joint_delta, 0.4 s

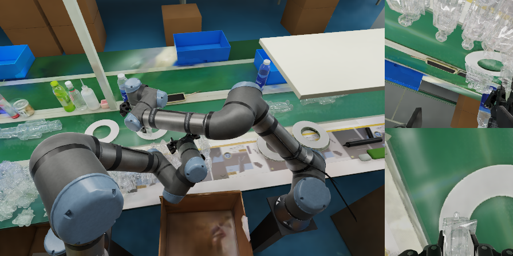R joints -31 -142 -54 -75 90 -13, 535 191 67, 0 -1 -100, 94 -33 0, 30. L joints -147 -110 -125 8 142 118, 369 9 199, 89 9 -46, -25 91 -32, 87. Camera -221 47 960, 63 -10 -77, -16 -99 0

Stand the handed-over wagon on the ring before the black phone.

R500499493508500500470 L500500500500500500501
